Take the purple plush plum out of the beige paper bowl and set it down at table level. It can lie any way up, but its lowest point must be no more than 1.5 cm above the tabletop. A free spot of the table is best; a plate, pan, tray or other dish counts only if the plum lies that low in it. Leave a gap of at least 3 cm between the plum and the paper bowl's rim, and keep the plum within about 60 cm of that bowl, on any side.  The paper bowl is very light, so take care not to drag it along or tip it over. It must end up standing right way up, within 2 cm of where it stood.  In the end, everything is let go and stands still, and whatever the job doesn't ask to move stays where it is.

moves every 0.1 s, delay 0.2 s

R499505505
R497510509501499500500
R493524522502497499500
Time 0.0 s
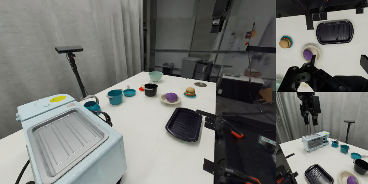C527 R573498358504600505436507423088e656435272

R490537535503496499500
R488552548503494498500
R487562557504492497500
R486569562504491496500
R486571564505490495500
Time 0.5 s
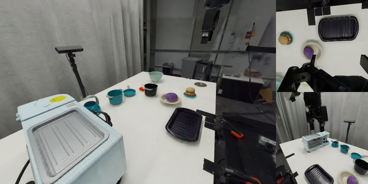C527 R569509367504600508439509422088e651433277

R486572563505490495500
R487572563505490495500
R488572562506490495500
R489572562506489495500
R489573561506490495500
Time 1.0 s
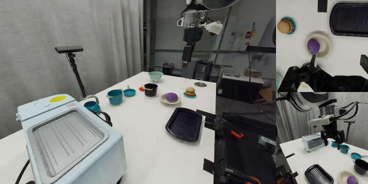C527 R564536388507599514447515416088e633430294

R490574561505490496500
R492573557505491496500
R494571553504492496500
R496562544504493497500
R497553537503495498500
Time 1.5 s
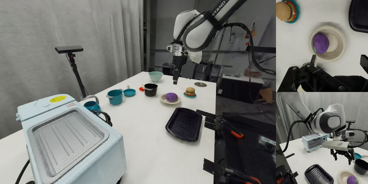C527 R561564405509598520457522412088e614434313

R498537528503496499500
R499525522502497499500
R499511517502497499500
R499502514502497500500
R499497511502497500500
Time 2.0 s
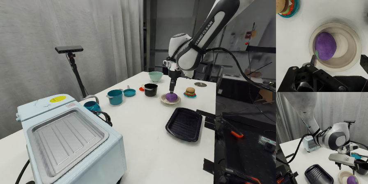C527 R561582413511597522460524411088e602443325

R500496510
R501496509
R501497508
R501498507
R501499504
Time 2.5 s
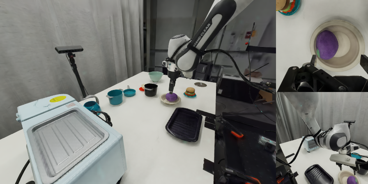C527 R560583415511597523462525411088e601444326

hold
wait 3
R501506502
R502512505
R505525510
R506535514
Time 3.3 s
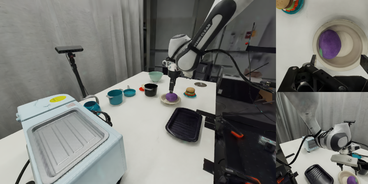C527 R561583417510597524463526411088e600444327

R506540514
R505540514
R502534512
R500527510
R498518507
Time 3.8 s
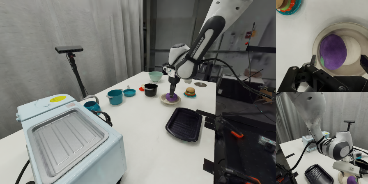C527 R564595420511597524463526411088e596450334

R498512505
R498506503
R498503502
R498501501
R498501501
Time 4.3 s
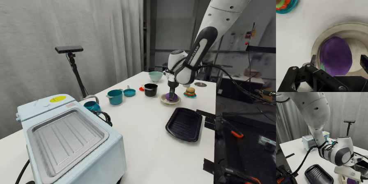C527 R564601422511596524464526411088e594455338

R498501500
hold
R498500500499501501460
R498499499499501501460
R499499499499501501460
R499499499499501501460
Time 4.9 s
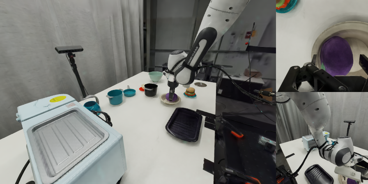C527 R564602423511596524464526411080e593456338

R500499499499501500460
R500499498500501500460
R500499498500501500460
R500499498500500500460
R500499498500500500460
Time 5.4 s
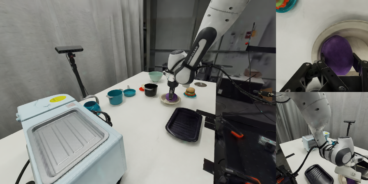C527 R563601423510597524463526411055e594456338

R500499498
R500499498
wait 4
R502499499
R502493499
R501487499
R497471495
R493456491
